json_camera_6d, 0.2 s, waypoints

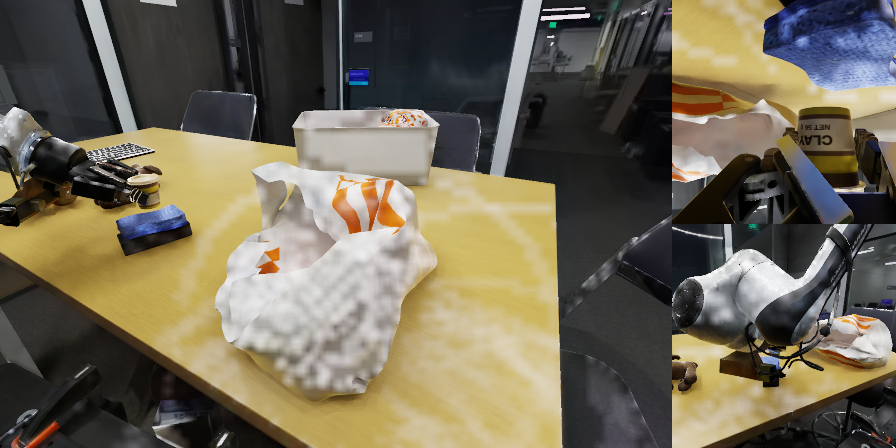R -352 -57 615, 88 34 32, -16 -43 89, 42. Camera 333, -1 -89 -46
{"arm": {"position": [-0.352, -0.057, 0.615], "rotation": [-0.442, 0.837, 0.323, -0.160, -0.427, 0.890], "gripper": 0.042}}

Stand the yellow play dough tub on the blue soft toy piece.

{"arm": {"position": [-0.361, -0.052, 0.627], "rotation": [-0.423, 0.841, 0.338, -0.178, -0.443, 0.879], "gripper": 0.002}}
